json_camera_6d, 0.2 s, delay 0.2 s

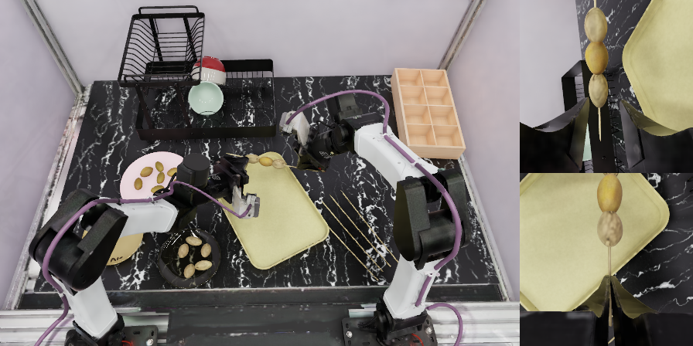R 99 -20 984, -68 22 70, 25 -83 51, 2. L -38 -14 992, 78 -26 57, -10 84 53, 33. Camera 956, -1 -53 -85
{"right": {"position": [0.099, -0.020, 0.984], "rotation": [-0.692, -0.517, -0.505, 0.249, -0.826, 0.505], "gripper": 0.002}, "left": {"position": [-0.038, -0.014, 0.992], "rotation": [0.617, 0.469, -0.632, -0.098, 0.843, 0.529], "gripper": 0.033}}

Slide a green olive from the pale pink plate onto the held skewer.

{"right": {"position": [0.098, -0.022, 0.984], "rotation": [-0.657, -0.527, -0.539, 0.255, -0.829, 0.498], "gripper": 0.000}, "left": {"position": [-0.128, 0.029, 0.994], "rotation": [0.816, -0.072, -0.573, 0.203, 0.965, 0.168], "gripper": 0.033}}
